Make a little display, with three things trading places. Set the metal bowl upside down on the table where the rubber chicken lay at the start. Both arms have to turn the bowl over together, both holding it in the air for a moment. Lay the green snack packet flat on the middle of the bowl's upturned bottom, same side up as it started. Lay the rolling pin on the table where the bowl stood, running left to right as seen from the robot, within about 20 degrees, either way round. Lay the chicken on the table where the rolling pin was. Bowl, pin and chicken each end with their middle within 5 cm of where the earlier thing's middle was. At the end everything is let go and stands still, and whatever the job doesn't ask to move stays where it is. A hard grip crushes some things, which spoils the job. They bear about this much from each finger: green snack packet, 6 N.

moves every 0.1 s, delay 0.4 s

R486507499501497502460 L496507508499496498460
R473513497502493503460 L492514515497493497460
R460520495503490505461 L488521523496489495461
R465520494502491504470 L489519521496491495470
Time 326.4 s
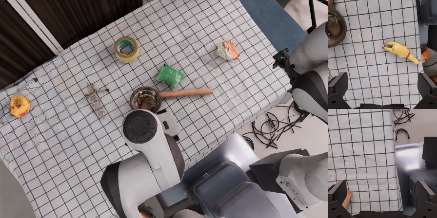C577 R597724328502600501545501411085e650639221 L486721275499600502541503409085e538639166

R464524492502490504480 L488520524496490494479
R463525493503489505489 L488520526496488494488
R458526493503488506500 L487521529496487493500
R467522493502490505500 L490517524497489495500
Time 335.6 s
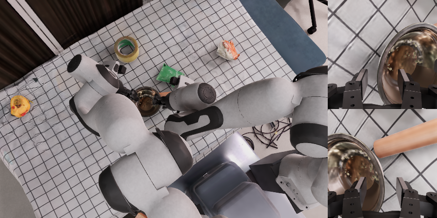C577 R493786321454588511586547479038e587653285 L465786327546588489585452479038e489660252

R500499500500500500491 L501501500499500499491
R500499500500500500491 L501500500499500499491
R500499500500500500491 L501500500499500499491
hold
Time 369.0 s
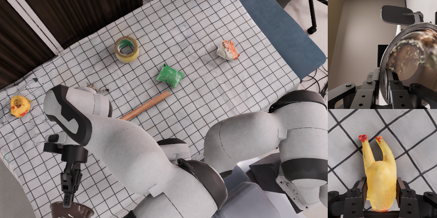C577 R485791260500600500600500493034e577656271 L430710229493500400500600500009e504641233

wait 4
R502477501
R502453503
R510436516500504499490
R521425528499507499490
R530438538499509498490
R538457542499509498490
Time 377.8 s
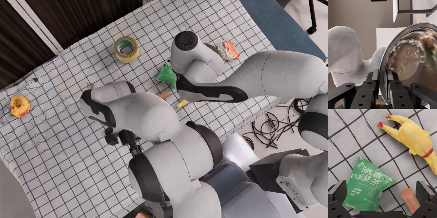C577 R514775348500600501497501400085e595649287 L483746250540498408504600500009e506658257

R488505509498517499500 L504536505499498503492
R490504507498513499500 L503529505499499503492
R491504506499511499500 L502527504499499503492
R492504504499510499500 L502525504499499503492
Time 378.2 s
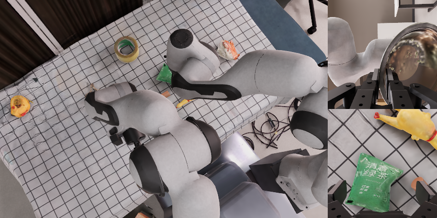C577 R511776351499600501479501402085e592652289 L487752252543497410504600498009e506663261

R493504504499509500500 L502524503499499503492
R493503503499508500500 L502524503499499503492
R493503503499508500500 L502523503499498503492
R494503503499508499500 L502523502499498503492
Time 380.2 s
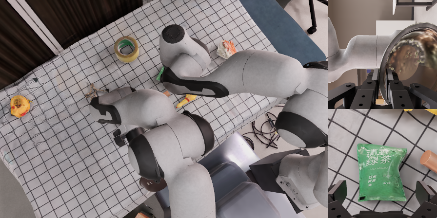C577 R506779355500600500453500412085e586657290 L488767253544496410502600497009e504673268

L501497499
L501497499
L501497499
L501497499
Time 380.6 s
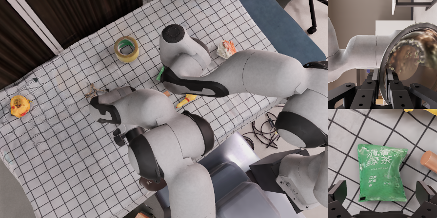C577 R506779355500600500453500412085e586657290 L488767254544497410501600497009e504673268

L498499506
L495500512
L492500518500500500514
L489500522499500500508
L487505525499500500507
L486512527
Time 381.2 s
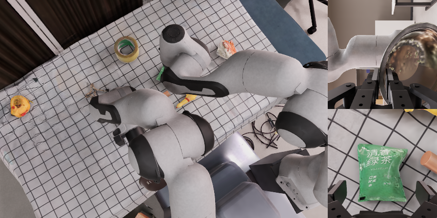C577 R506779355500600500453500412085e586657290 L488767254544497410501600498009e504673267

L485519528500500500500
L485524528501500501500
L485526527504500502506
L486525526507499503506
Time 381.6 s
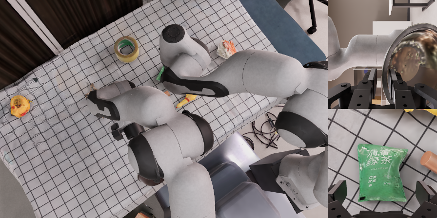C577 R506779355500600500453500412085e586657290 L486766258544500410500600500016e503673268

L488522522510499505512
L489521518512500507508
L492518511515500508515
L494514506517500509510
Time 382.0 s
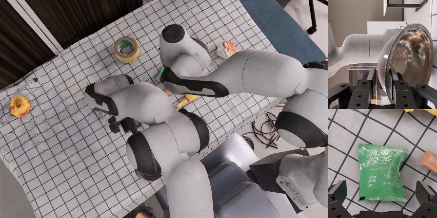C577 R506779355500600500453500412085e586657290 L482770266544504410498600504021e502679270

L498511499519500510519
L501509494521500510512
L505510488522500511521
L508510485523500511513
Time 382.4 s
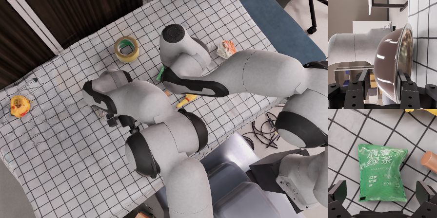C577 R506779355500600500453500412085e586657290 L479775272543517412493598516037e501678270

L511511481523500512524
L512512479524500512515
L512511478523500511517
L512510478522500510509
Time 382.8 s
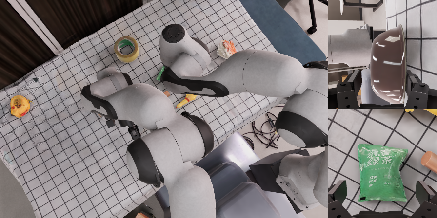C577 R506779355500600500453500412085e586657290 L478778273541536416484593532053e503670265

L508507486515500507508
L503505496509501504500
L497503506505501502500
L492504513503501502500
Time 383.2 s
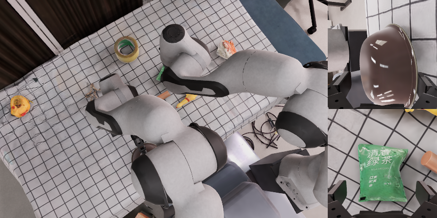C577 R506779355500600500453500412085e586657290 L479782271535558427474581552077e508656256

L491505514
L490505515
L490505514
L490506513
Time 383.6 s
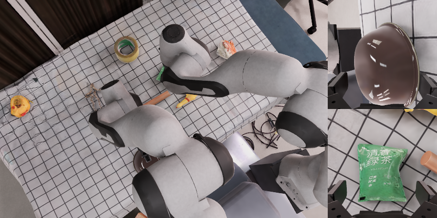C577 R506779355500600500453500412085e586657290 L481783269533568435469573561085e509649249

L490506512
L490506511
L490505510
L492505507
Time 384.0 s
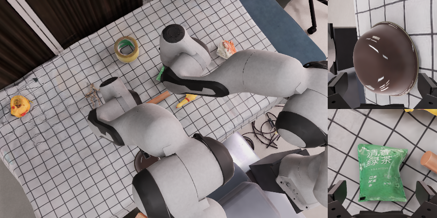C577 R506779355500600500453500412085e586657290 L480783272533570437468571563085e509649249

L494504504498502499500
L495504502498502499500
L495504501498501499500
L496504501498501499500
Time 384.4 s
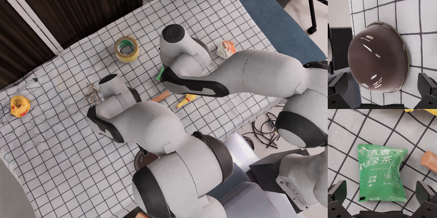C577 R506779355500600500453500412085e586657290 L478783275532571437468570563085e509650250

L496504501498501499500
L496504501
L496503500
L497502500
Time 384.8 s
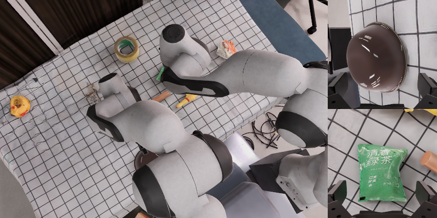C577 R506779355500600500453500412085e586657290 L478783276532571437468570563085e509651251

hold
hold
hold
L501498500
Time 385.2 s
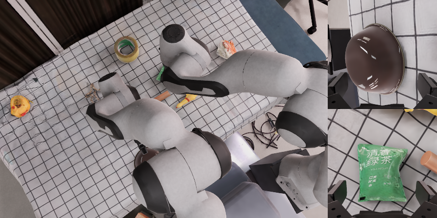C577 R506779355500600500453500412085e586657290 L477784276532570436468572562085e509652252

L502499500
L502499500
hold
hold
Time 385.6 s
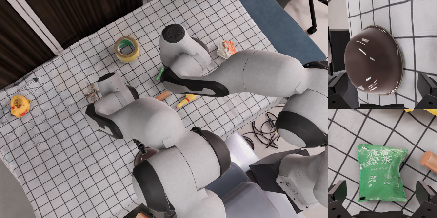C577 R506779355500600500453500412085e586657290 L476784276532570436469572562085e509653253

hold
hold
hold
R500512501 L500484499501501499500
R499523501 L500469499501503499500
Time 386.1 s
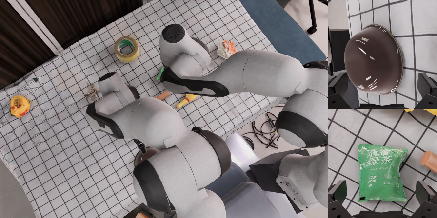C577 R506779355500600500453500412085e586657290 L477784276532570435469572562085e509653253

R498534502500501500500 L500455499502504499500
R497531502 L499461499502504500500
R495528504 L498459498502504501500
R494523504 L497458495502505501500
R493521505 L497454493502505501500
R492515505 L497464493502505502500
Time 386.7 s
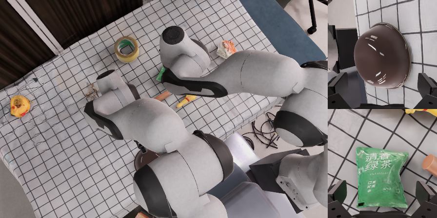C577 R506781354501600499453500412085e585658290 L477779276533569435471572563085e509651251

R492516505 L494463492502506502500
R492518505 L491461490503507502500
R492520505 L488457488503507501500
R492517505 L478459484504509501500
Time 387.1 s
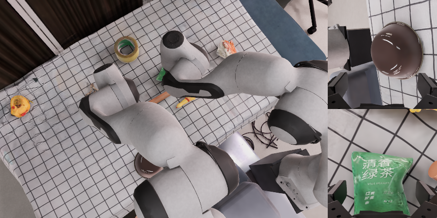C577 R507789354502600499453500412085e583661292 L477765278531571437473571565085e510645242

R492513505 L469463480505510500500
R492508505 L463468477506511500500
R492505505 L458477475506511500500
R494504504 L456485473506511500500
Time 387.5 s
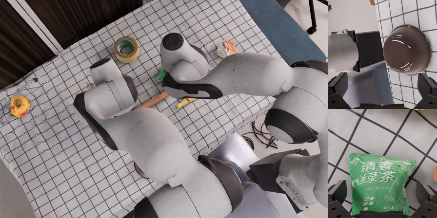C577 R507792354502600499453500412085e582663293 L476756277529572437476569568085e511641236

R496503503 L457490473506511500500
R498502501 L466496479505509501500
L470498484505508502500
L473500488505507502500
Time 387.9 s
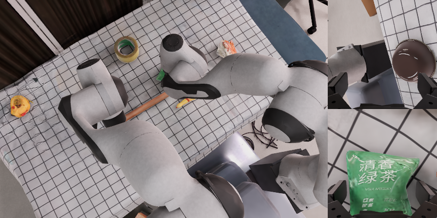C577 R506794354501600500453500412085e581664293 L467745273524575439484566574085e510637228

L475501489505507502500
L476501490505507503500
L478501491504506503500
L481501492504505503500
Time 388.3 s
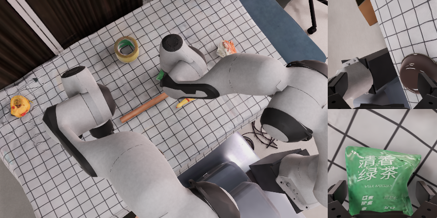C577 R505795355500600500453500412085e581666294 L456742266522577440491563577085e508636223

L483501493504505503500
L484501493504505503500
L484501493503505503500
L484501494503504503500
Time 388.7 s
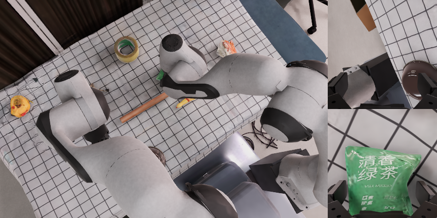C577 R505795355500600500453500412085e581666294 L451741263520578441495561579085e508635222

L486502495503504503500
L488502496503503504500
L490502497502503504500
L492502498502503504500
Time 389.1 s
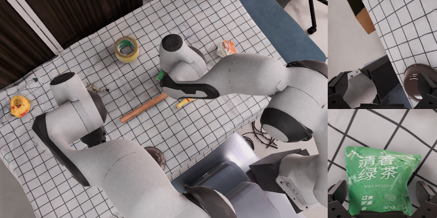C577 R505795355500600500453500412085e581666294 L448741262519579442497560580085e507635221

L492502498502503504500
L492502498502503504500
L495502498502502503500
L498501499
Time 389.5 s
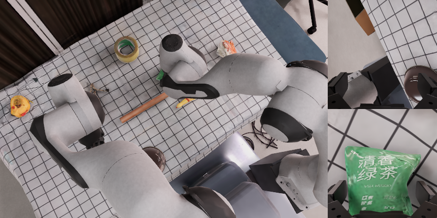C577 R505795355500600500452500412085e581666294 L447741261519579442498559581085e507635220

hold
hold
hold
hold
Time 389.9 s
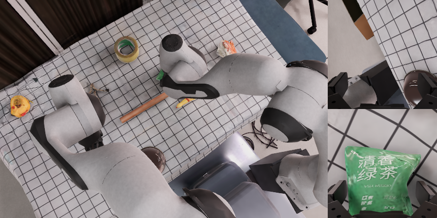C577 R505795355500600500452500412085e581666294 L445741261516580443498558581085e507635219

hold
hold
hold
R501499500500500500494
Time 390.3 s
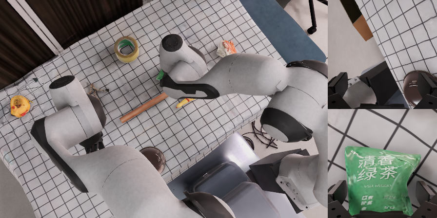C577 R505795355500600500452500412085e581666294 L445741261515581444499557582085e507634218

R501500500500500500494
hold
R501501499
hold
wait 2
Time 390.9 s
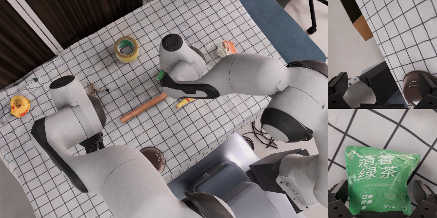C577 R505795355500600500452500412079e581665294 L445741261515581444498557582085e507634218

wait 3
R501484500
R501468500
R501453499
R502442499
R503454498
R504471498
R505488497
R505499498
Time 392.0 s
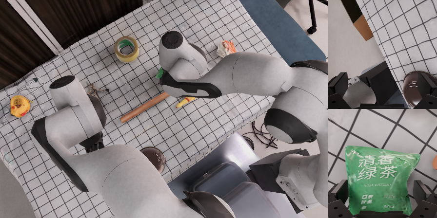C577 R504788356499600500452500412079e582662293 L445742261515581443498558582085e507634218

R504502499
R502501500
hold
R500498502
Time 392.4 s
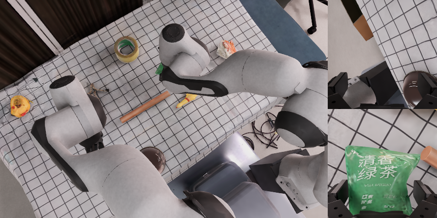C577 R504779355499600500452500412079e586657290 L445742261515581443498558582085e507634218

R499498502
R499498502
R499498502
R499498502
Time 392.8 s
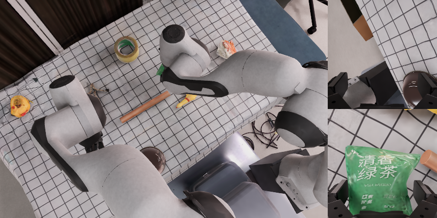C577 R505779355499600500452500412079e586657290 L445741261515581443498557582085e507634218

R499498502
R499499502
hold
hold
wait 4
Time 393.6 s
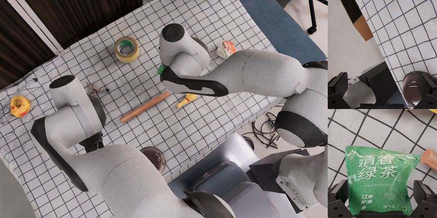C577 R505779355500600500452500412079e586657290 L445741261515581443498557582085e507634218

hold
R497485489500498499500
R494469477500496499500
R491468464500494500500
R489472454500493500500
R492482449500492500500
R495493446500492500500
R497498447500492500500
R497500448500492501500
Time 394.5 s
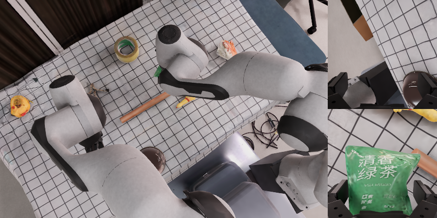C577 R502773350500600500456500410079e586655287 L445741261515581443498557582085e507634218

R496499450500492502500
R495499450500492502500
R494498451501492502500
R493498451501492502500
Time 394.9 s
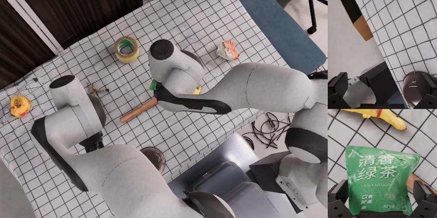C577 R498770335502600500463500407079e587651281 L445741261515581443498557582085e507634218

R493498450501492503500
R493498451501492503500
R493498451501492503500
R493498451501492503500
